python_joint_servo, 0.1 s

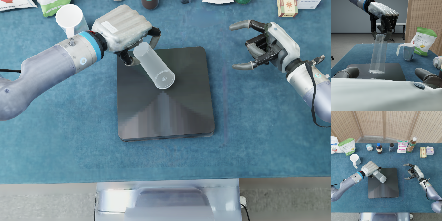R joints 35 -72 15 -90 -72 47 59, 442 -157 190, -1 100 0, 100 1 0, 89, tips -27 76 125, -45 156 130, -35 75 73, -49 70 65, -64 71 56. L joints -63 -64 -12 -104 55 36 23, 421 56 192, -16 -36 -92, 69 -71 16, 37, tips 9 94 117, 30 128 142, 37 67 97, 46 70 74, 63 69 66. Camera 147 2 700, 26 0 -97, 1 -100 0
right.servo_j([0.618, -1.258, 0.258, -1.577, -1.254, 0.812, 1.036])
right.gripper.move(0.089)
right.move_thumb(-0.027, 0.076, 0.125)
right.move_index(-0.045, 0.156, 0.130)
right.move_middle(-0.035, 0.075, 0.073)
right.move_ring(-0.049, 0.070, 0.065)
right.move_little(-0.064, 0.071, 0.056)
left.servo_j([-1.108, -1.120, -0.215, -1.819, 0.958, 0.626, 0.393])
left.gripper.move(0.037)
left.move_thumb(0.009, 0.094, 0.117)
left.move_index(0.030, 0.128, 0.142)
left.move_middle(0.037, 0.067, 0.097)
left.move_ring(0.046, 0.070, 0.074)
left.move_little(0.063, 0.069, 0.066)

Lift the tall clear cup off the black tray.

right.gripper.move(0.096)
right.move_thumb(-0.027, 0.077, 0.124)
right.move_index(-0.044, 0.155, 0.130)
left.servo_j([-1.009, -1.207, -0.293, -1.751, 1.015, 0.628, 0.194])
left.gripper.move(0.000)
